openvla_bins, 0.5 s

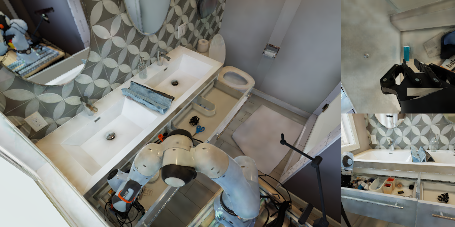R -176 584 1148, 36 80 48, -69 -13 72, 32. Camera 1043, 0 -65 -76

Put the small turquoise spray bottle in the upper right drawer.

132 139 127 135 121 129 96
